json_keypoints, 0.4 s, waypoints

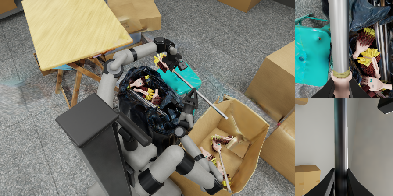R 466 30 789, 81 37 45, -51 10 85, 14. L 498 223 785, 4 -9 -100, -99 16 -5, 13. Camera -227 -322 1695, 42 43 -80, 72 -69 0
{"right": {"points": [368.4, -14.6, 735.1, 474.7, 28.2, 774.4, 457.4, 31.5, 803.2]}, "left": {"points": [493.6, 233.5, 904.8, 482.1, 225.4, 784.6, 514.2, 220.3, 786.2]}}

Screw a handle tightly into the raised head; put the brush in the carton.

{"right": {"points": [354.4, -9.3, 769.0, 466.3, 33.3, 781.9, 462.0, 34.2, 801.4]}, "left": {"points": [472.1, 236.2, 904.7, 487.8, 223.2, 786.1, 507.1, 220.4, 790.6]}}
